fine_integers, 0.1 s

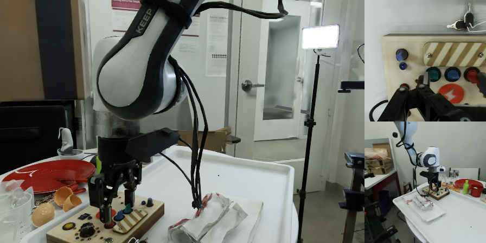R 653 111 49, 1 3 -100, 4 100 3, 69. Camera 351 487 328, 38 -90 -18, -92 -39 1
65343,11123,4902,552,31281,407,6898

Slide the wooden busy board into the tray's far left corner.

65655,12095,4704,685,31426,1,2878
